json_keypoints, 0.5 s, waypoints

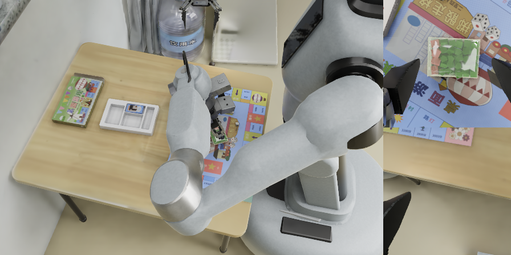R 382 -323 144, -8 49 -87, 99 17 0, 98. L 256 5 50, -26 -16 -95, -54 84 0, 74. Camera 198 638 1101, 11 -50 -86, -98 -21 -1
{"right": {"points": [392.2, -382.3, 248.0, 324.0, -332.9, 144.0, 440.7, -313.0, 144.3]}, "left": {"points": [286.8, 24.4, 164.1, 230.1, 44.2, 50.0, 281.4, -35.0, 49.8]}}

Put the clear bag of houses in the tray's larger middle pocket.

{"right": {"points": [392.4, -381.9, 248.1, 324.1, -332.7, 144.1, 440.8, -312.8, 144.3]}, "left": {"points": [287.9, 18.7, 135.8, 231.8, 42.9, 21.9, 279.3, -40.2, 21.1]}}
